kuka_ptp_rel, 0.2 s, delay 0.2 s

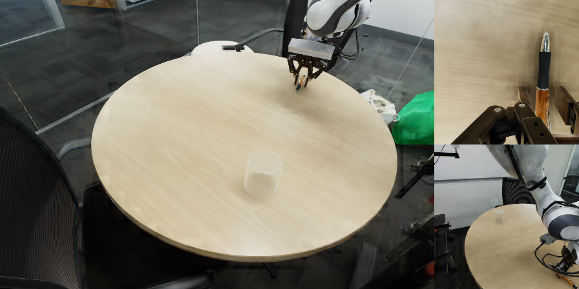R joints -29 60 0 -81 -1 141 56, 617 -339 16, -1 1 -100, 100 8 0, 33. Camera 445 538 512, 37 -61 -70, -85 -53 1

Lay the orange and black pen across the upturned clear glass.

PTP_REL {A1 -0.17, A2 0.01, A3 0.16, A4 -0.02, A5 0.14, A6 0.01, A7 -0.22}
GRIP(0.3)
